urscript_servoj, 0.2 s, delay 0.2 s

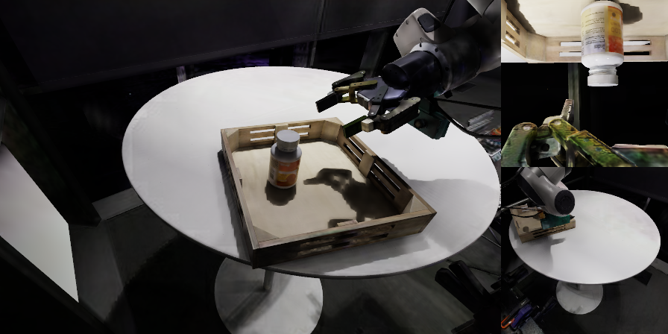R joints 30 25 -27 -132 103 112 -145, 551 219 134, 28 87 -40, -95 33 4, 88. Camera 320 521 324, 65 -42 -64, -53 -85 2
servoj([0.5282, 0.4297, -0.4743, -2.2957, 1.8009, 1.9530, -2.5338])
rq_move(0)

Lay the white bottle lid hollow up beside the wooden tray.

servoj([0.5136, 0.4645, -0.4662, -2.2660, 1.8221, 1.9158, -2.5740])
